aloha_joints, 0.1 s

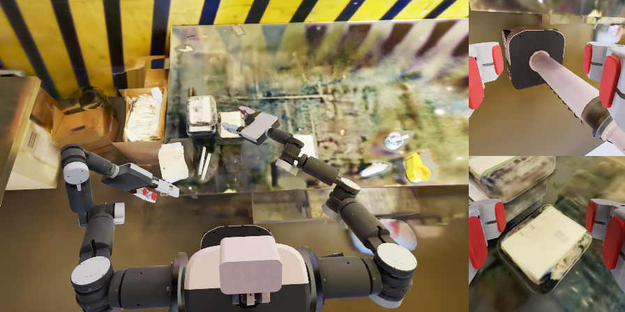R joints -42 98 -158 50 22 -29 -159, 707 2 152, 61 55 -57, 67 -74 1, 106. L joints -135 -72 100 -106 -76 133 -56, 320 312 182, -14 -45 -88, 2 -89 46, 106. Camera 72 30 1251, 36 -2 -93, -5 -100 0
[-2.354, -1.253, 1.742, -1.843, -1.326, 2.323, -0.984, 1.00, -0.728, 1.704, -2.754, 0.879, 0.387, -0.499, -2.768, 1.00]

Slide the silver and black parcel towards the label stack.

[-2.182, -1.226, 1.536, -1.737, -1.374, 2.160, -0.802, 1.00, -0.728, 1.704, -2.754, 0.879, 0.387, -0.499, -2.768, 1.00]
